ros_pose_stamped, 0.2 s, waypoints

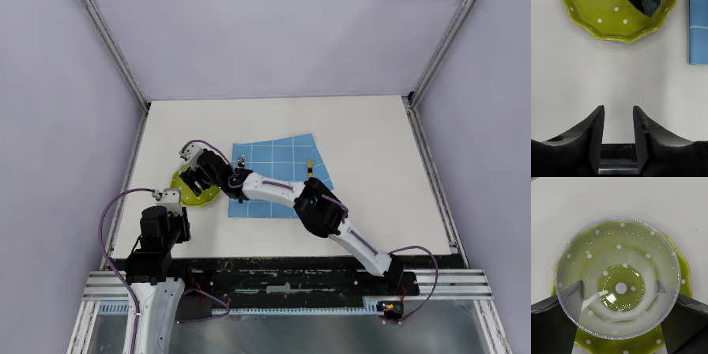R 346 293 88, 50 75 -43, 84 -55 0, 74. L 157 306 120, 77 0 -64, 1 -100 0, 29. Camera -162 26 955, 50 3 -87, 0 -100 -3
right_pose: {position: {x: 0.3456, y: 0.2931, z: 0.0880}, orientation: {x: -0.745, y: -0.401, z: -0.470, w: 0.253}}
right_gripper: {position: 0.0740}
left_pose: {position: {x: 0.1571, y: 0.3064, z: 0.1198}, orientation: {x: 0.906, y: 0.005, z: 0.424, w: 0.000}}
left_gripper: {position: 0.0293}

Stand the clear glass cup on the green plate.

right_pose: {position: {x: 0.3538, y: 0.2922, z: 0.0808}, orientation: {x: -0.747, y: -0.378, z: -0.488, w: 0.246}}
right_gripper: {position: 0.0330}
left_pose: {position: {x: 0.1570, y: 0.3064, z: 0.1196}, orientation: {x: 0.906, y: 0.005, z: 0.424, w: 0.000}}
left_gripper: {position: 0.0296}
